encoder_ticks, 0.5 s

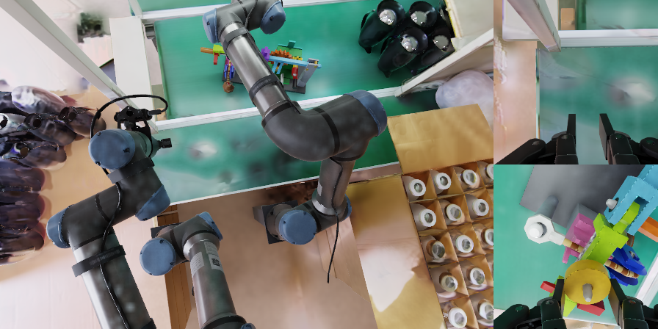R joints -76 -124 -68 -78 105 91, 715 -119 186, -6 25 -97, -98 -22 0, 42. L joints -72 -57 -127 -72 86 16, 350 184 260, 26 0 -97, 0 -100 0, 23. Camera 140 -14 994, 13 -11 -99, -18 -98 8
1189,640,1280,1156,3241,3083,42,1224,1404,600,1233,3023,2230,23

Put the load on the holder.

1189,637,1278,1159,3240,3084,2,1224,1404,600,1233,3023,2230,23
